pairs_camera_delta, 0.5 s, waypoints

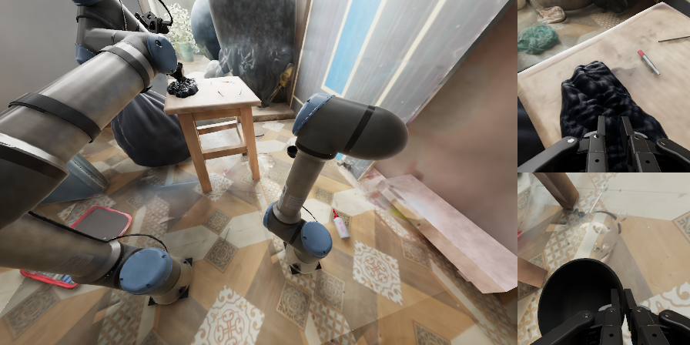R 268 -159 958, -60 32 73, 71 -21 68, 8. L -332 -401 618, 17 0 99, 95 25 -16, 18. Camera 747, 5 -69 -72

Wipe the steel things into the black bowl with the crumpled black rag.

R: position x=-95 y=-129 z=-39 rotation rx=+1.2 ry=-0.1 rz=-2.3 grip=-8 | L: position x=-1 y=+1 z=+1 rotation rx=-0.3 ry=-0.1 rz=-0.1 grip=-18
